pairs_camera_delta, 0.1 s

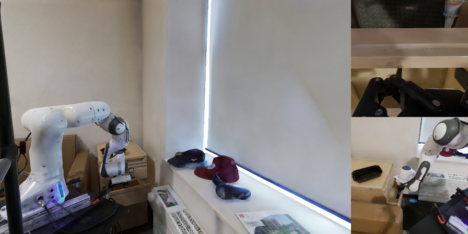R -456 586 1372, -11 94 31, -91 3 -42, 85. Camera 531, 1 -99 -13

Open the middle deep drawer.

position x=+34 y=+14 z=-33 rotation rx=-2.6 ry=+0.6 rz=-1.4 grip=+1
